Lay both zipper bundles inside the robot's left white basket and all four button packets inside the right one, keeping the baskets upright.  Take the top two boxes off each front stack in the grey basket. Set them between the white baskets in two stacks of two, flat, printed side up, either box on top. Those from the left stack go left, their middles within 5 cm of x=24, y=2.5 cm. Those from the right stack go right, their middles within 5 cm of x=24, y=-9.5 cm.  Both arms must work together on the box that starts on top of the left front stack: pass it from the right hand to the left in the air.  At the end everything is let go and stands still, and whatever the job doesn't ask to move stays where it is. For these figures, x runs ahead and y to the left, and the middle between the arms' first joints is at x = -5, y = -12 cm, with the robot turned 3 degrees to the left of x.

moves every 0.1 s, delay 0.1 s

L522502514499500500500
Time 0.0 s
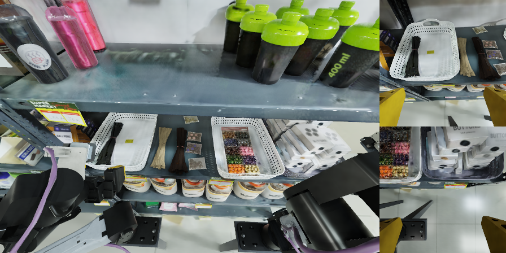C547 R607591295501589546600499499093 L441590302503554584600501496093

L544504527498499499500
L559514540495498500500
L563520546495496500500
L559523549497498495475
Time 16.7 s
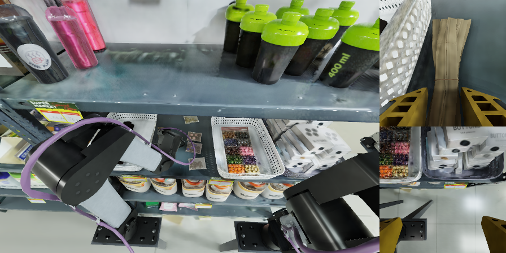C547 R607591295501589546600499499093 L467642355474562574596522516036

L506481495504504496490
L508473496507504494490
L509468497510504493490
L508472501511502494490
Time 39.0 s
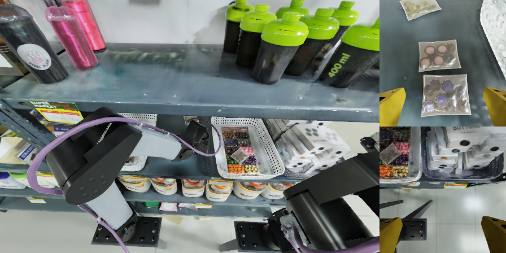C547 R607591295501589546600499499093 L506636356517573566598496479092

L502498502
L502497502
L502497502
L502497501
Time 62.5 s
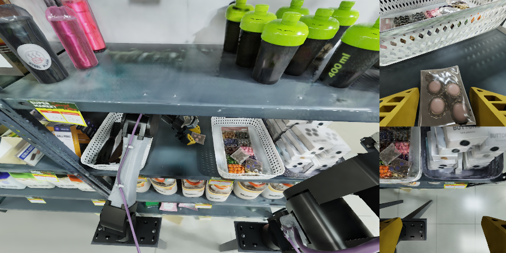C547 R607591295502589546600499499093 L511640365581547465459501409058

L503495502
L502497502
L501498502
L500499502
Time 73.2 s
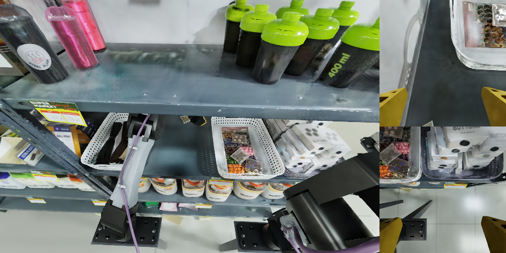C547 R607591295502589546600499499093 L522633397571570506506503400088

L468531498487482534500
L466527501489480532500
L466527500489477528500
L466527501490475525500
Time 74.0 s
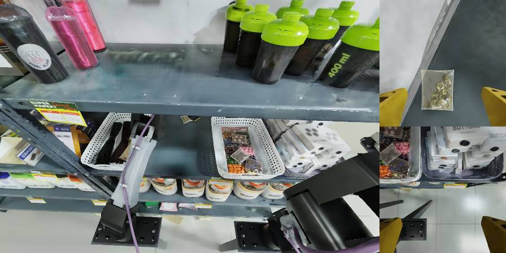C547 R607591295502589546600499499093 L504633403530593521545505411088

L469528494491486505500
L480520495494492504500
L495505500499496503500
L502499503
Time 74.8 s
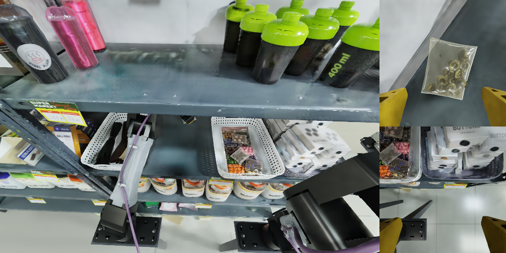C547 R607591295502589546600499499093 L494640402522596517559500419088

L504499500
L502502498
L500504497
L498505497
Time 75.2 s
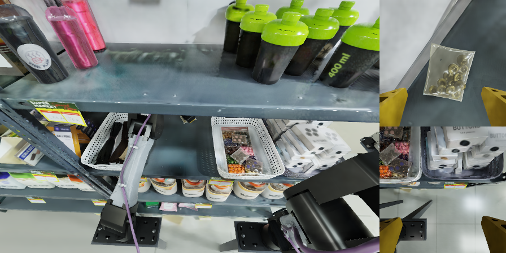C547 R607591295502589546600499499093 L495639403522596519559502419088

L498505497
L499505497498506500500
L498506496498512500500
L499509496498511500500
L499517495497509500500
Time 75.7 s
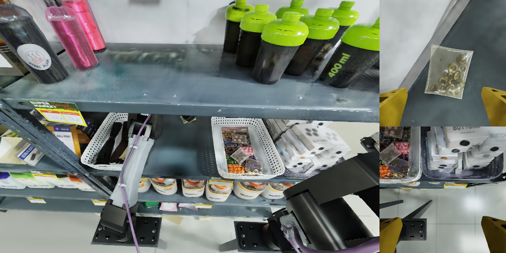C547 R607591295502589546600499499093 L496637403522596519556504417088

L500527493494506500500
L499531493493505500500
L499536493492504500500
L499536494492503500500
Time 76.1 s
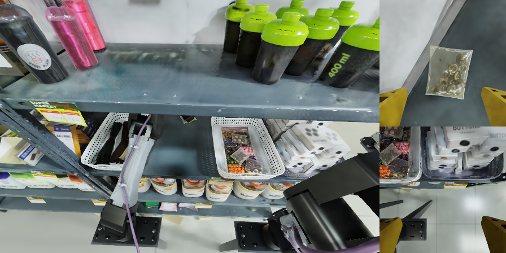C547 R607591295502589546600499499093 L495639403521596518552504415088

L500528495494503499500
L500521496495503499500
L500516496496503499494
L500515496497503498494
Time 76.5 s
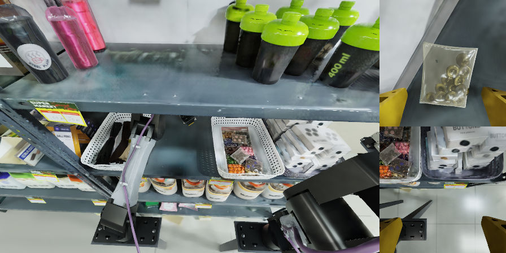C547 R607591295502589546600499499093 L495643403521597515552502415087

L500515496497503498488
L500516496497503498488
L500515496497502499488
L499515496497502499488
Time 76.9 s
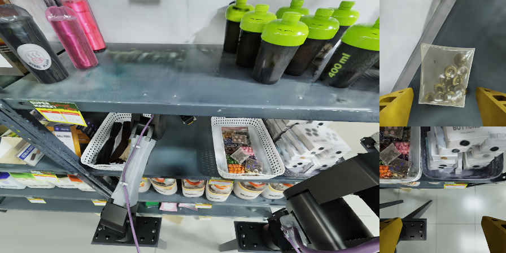C547 R607591295502589546600499499093 L496643402522597514551501414071

L498514497497501500488
L498511498498500500488
L498511498498499500488
L497511498498499500488
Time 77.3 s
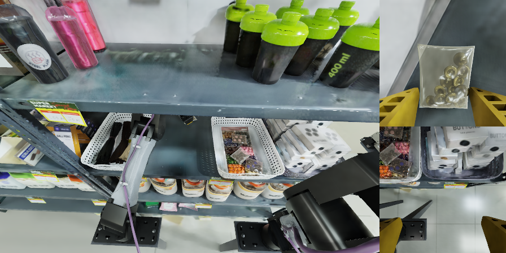C547 R607591295502589546600499499093 L496644402523597513549500413057

L498511498498499500494
L498510498498499500494
L498501498499499500494
L498491499501499500504
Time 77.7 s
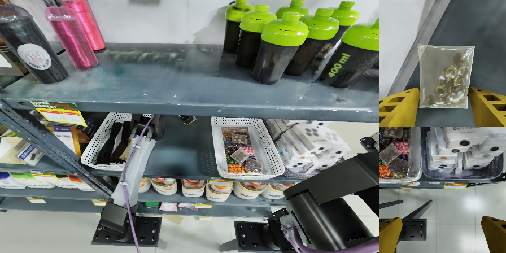C547 R607591295502589546600499499093 L496644402523597513549500413057

L498486499
L498482499502499499500
L498482499
L498482499
L498482499
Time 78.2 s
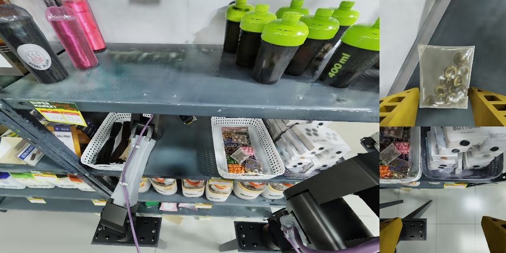C547 R607591295502589546600499499093 L496644402524596513549500413057

L498482499
L498482499
L498483499
L498483500
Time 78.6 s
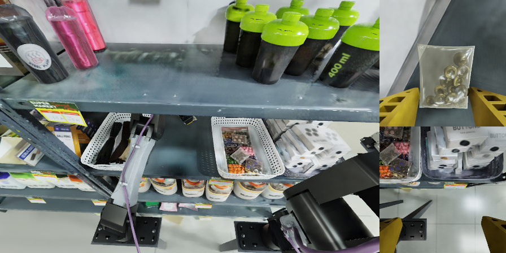C547 R607591295502589546600499499093 L496644402524596513549500413057

L498483501
L499484502503499500500
L499484503503499500500
L500486503503499500500
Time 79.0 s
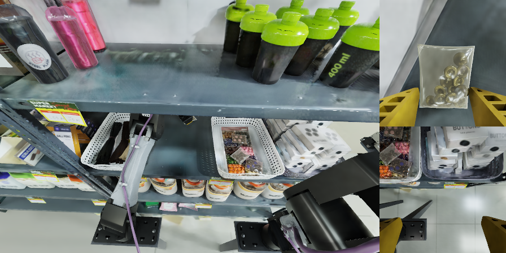C547 R607591295502589546600499499093 L496643401524596513549499413057

L500492503
L500498502
L500501502
L500501502
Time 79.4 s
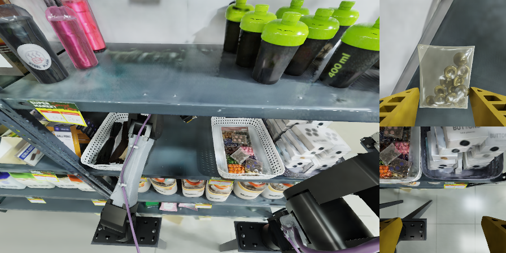C547 R607591295502589546600499499093 L496640401524596515549501413057

hold
L501501502
L501501502
L501501502
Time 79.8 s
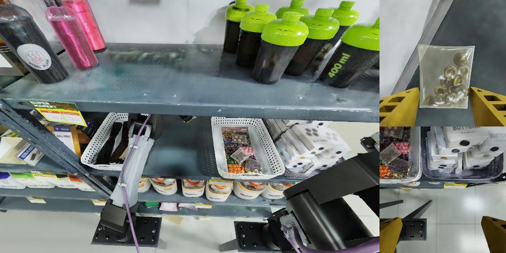C547 R607591295502589546600499499093 L495640401523596515550501413057

L501501502
L501502501
L500504500
L500505499
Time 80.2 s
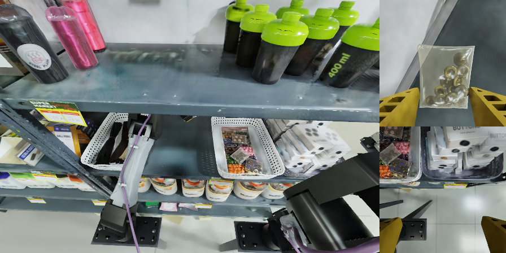C547 R607591295502589546600499499093 L496639402524596516550502413057

L500505499
L498503502502497512500
L495500505505493524500
L497494508510493531500
L504498504512494534500
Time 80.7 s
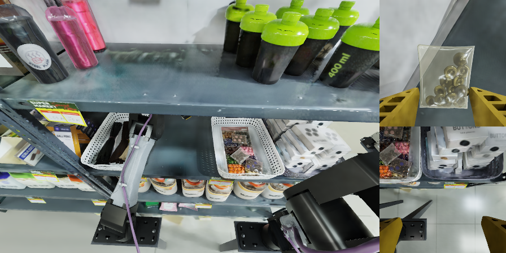C547 R607591295502589546600499499093 L494634405513596523553513416057

L505502496511495536500
L501501496512495537500
L496496498514495537500
L494491498516495537500
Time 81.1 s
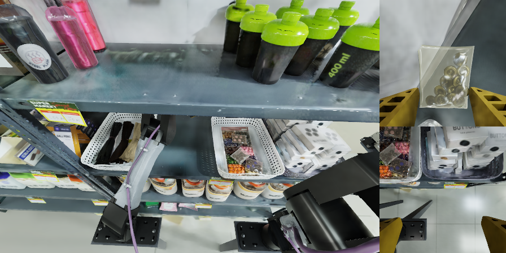C547 R607591295502589546600499499093 L499629405484591537546540421057

L494487496517495537500
L496484495518495537500
L499479491519496537500
L501476489519496538500
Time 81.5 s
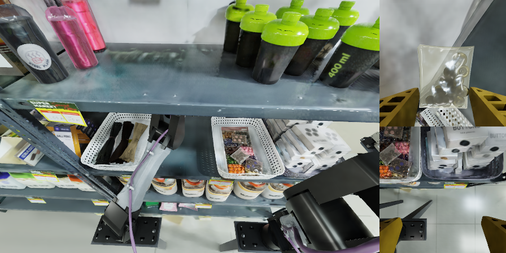C547 R607591295502589546600499499093 L501622404458574552532566432057

L506471484521497537500
L512466481522498536500
L527468474524500529500
L540469468525503522500
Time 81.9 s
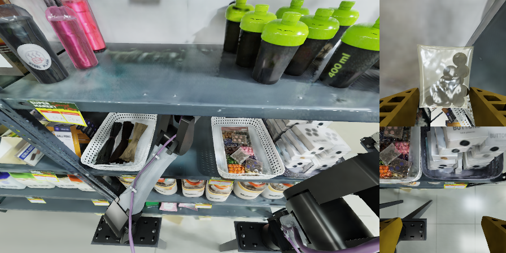C547 R607591295502589546600499499093 L505612400440548564511584447057

L552485461521505509500
L558498457517507498500
L558514456510506486500
L557527456504505479500
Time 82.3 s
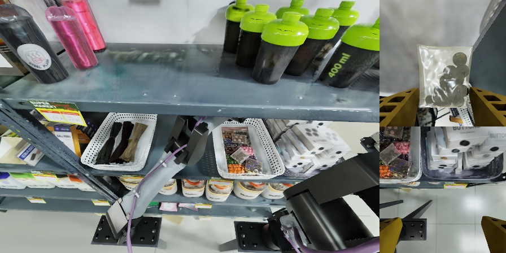C547 R607591295502589546600499499093 L523606388444533576505593464057

L549538460496502474500
L544548464490501471500
L534556467482499474500
L528561468476499477500
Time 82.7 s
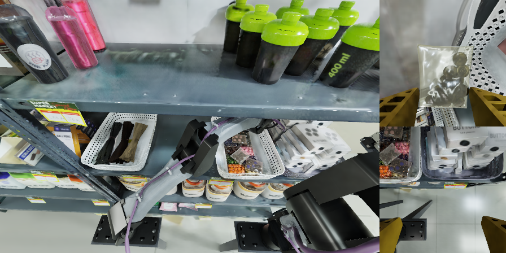C547 R607591295502589546600499499093 L540612375459548578528588461057

L522553468472501480500
L519547467468503484500
L514538467466507487500
L510524469465508488500
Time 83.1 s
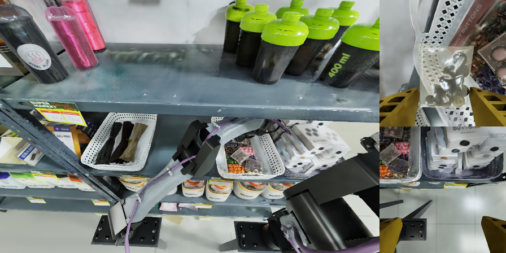C547 R607591295502589546600499499093 L546625367472574561545567440057

L504515471465511489500
L498507474465513490500
L492504482470512492500
L489496487477510493500
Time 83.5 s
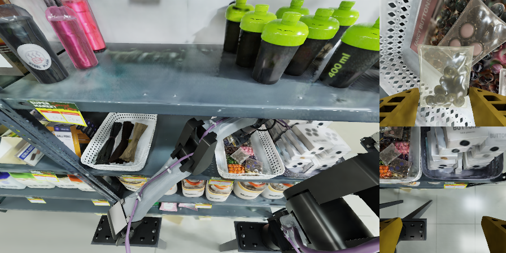C547 R607591295502589546600499499093 L548632360486592535546538420057

L493503491484507496500
L497513491489506500500
L499511490492505502514
L499510491494505503514
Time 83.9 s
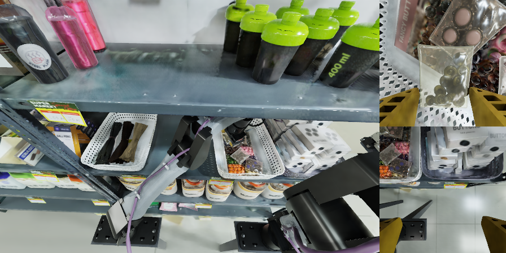C547 R607591295502589546600499499093 L546633360491597522545524414059

L499511492495504503510
L497516492495504504500
L496518492495504505500
L496518492495504505500
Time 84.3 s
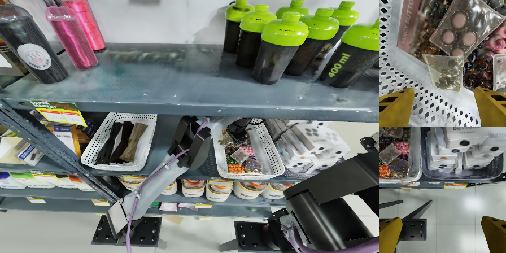C547 R607591295502589546600499499093 L546631359493597522544523413070

L497509493497503503500
L496500494498502502500
L498489497500501499500
L501477500503500496500
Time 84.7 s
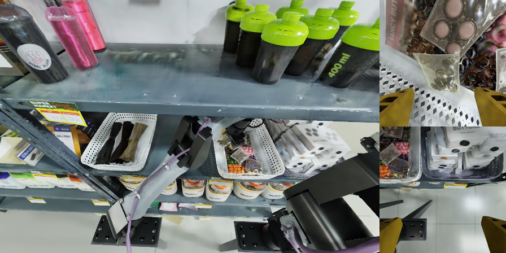C547 R607591295502589546600499499093 L545634358490598519542521412070

L501478501503500496500
L502477501503500496500
L504474502504500495500
L504474502504500495500
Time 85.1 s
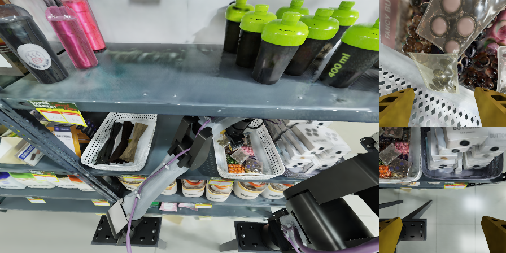C547 R607591295502589546600499499093 L544635357489598518541521411070

L504474502504500495500
L503474503504500495500
L504475502504500495500
L503477502503500496500
L502485501502500497500
L501496501
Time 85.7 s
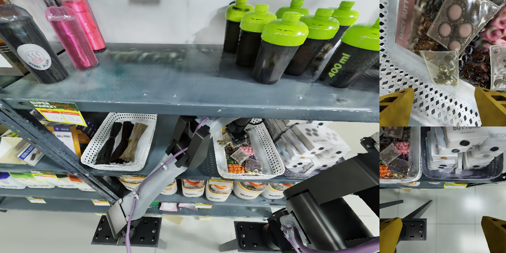C547 R607591295502589546600499499093 L545629358493598521542522412070

L499504499
L499507499
L499507499
L499506499
L499506500
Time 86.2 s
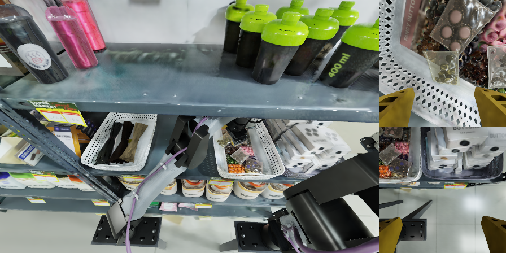C547 R607591295502589546600499499093 L545627358494597521542522412070

L500504500
L500504500
L500504500
L500504500
L496504503508502510500
L493502506517505518500
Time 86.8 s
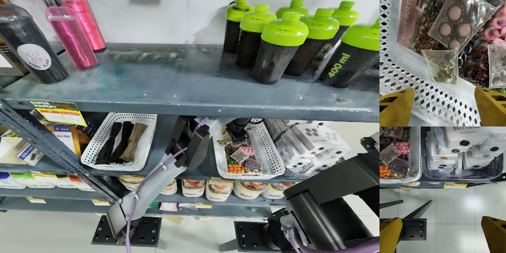C547 R607591295502589546600499499093 L545628358493598521542522412070

L494500504523507524500
L496500500525509528500
L499496500527509528500
L497496501528508528500
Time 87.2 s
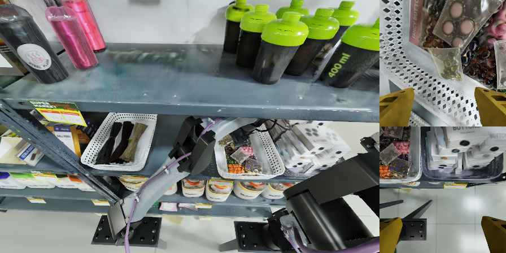C547 R607591295502589546600499499093 L545626357480590539530544415070

L498496503531505525500
L500495503534503522500
L504498497535498509500
L510496492535496496500
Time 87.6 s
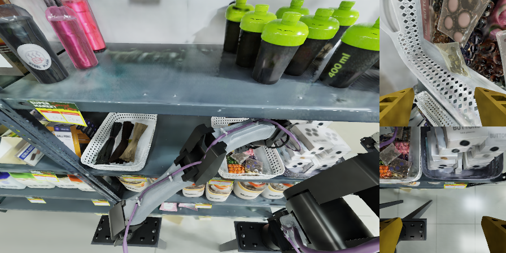C547 R607591295502589546600499499093 L546625354466571562510568427070

L506491491531492483500
L506474496529490470500
L503476498522488463500
L502477500519488460500
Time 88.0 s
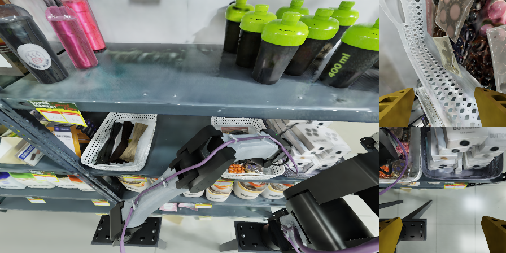C547 R607591295502589546600499499093 L544628348467559574517581443070

L503479502516487459500
L503481501513488457500
L504484501509488456500
L502486500505489456500
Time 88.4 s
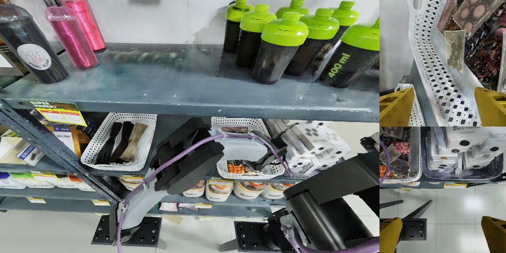C547 R607591295502589546600499499093 L540626346477560577547576454070

L503486501501491456522
L501486503498491457522
L501486502494494458512
L502487500491497458500
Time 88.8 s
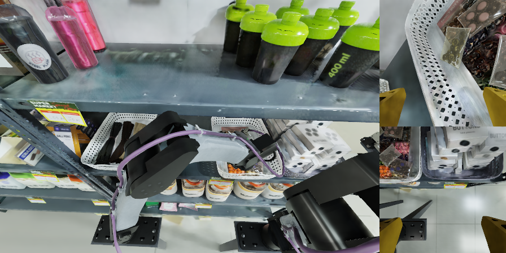C547 R607591295502589546600499499093 L536625343494568573572554456092

L503487495488501460500
L504485493486504461500
L505483491485509463500
L505481489484513464500
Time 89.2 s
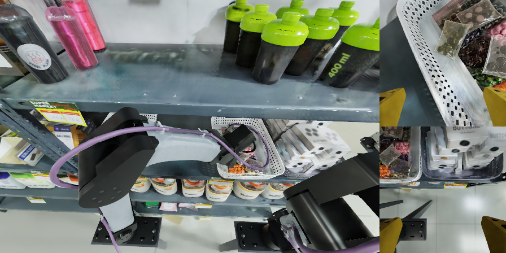C547 R607591295502589546600499499093 L531625340517577561584521450092

L501480485485520467500
L498478482488526470500
R511500514512503496500 L488479479495532476500
R523499528523506492500 L480479478502536481500
